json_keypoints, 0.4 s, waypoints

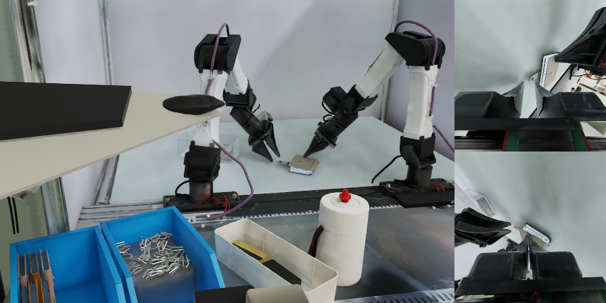R 257 -67 33, 27 59 -76, -39 -66 -65, 0. L 268 43 31, -5 -68 -74, -37 -67 64, 23. Camera -1033 393 534, 93 -14 -35, -15 -99 0
{"right": {"points": [225.3, -138.0, 124.8, 261.4, -60.6, 39.9, 253.6, -73.7, 27.0]}, "left": {"points": [274.1, 123.7, 118.9, 260.4, 28.0, 44.6, 276.1, 57.1, 16.8]}}

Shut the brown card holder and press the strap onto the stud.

{"right": {"points": [218.6, -141.8, 109.6, 251.4, -65.9, 22.1, 243.2, -79.3, 9.7]}, "left": {"points": [271.0, 120.4, 108.7, 256.6, 22.3, 37.9, 272.2, 49.4, 9.7]}}
